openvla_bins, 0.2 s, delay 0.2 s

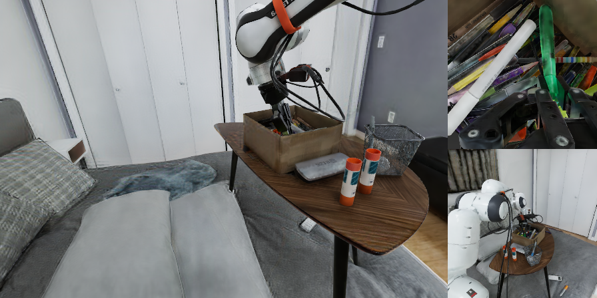R 189 -36 682, 37 89 27, -39 41 -82, 16. Camera 335, -6 -90 -42

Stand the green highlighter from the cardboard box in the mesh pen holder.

126 119 125 128 128 128 0
